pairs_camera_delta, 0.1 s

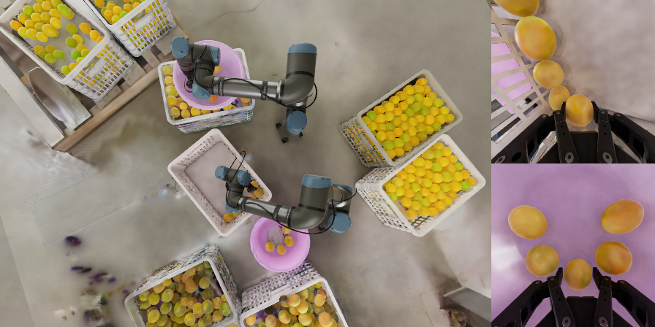R -268 -443 1190, -1 8 100, -14 99 -8, 65. L 52 141 1424, 59 31 75, -37 -72 59, 52. Camera 1473, 1 -8 -100

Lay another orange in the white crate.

R: position x=+0 y=+0 z=+0 grip=-40 | L: position x=+1 y=+1 z=+2 rotation rx=-0.3 ry=+0.1 rz=+0.0 grip=+13
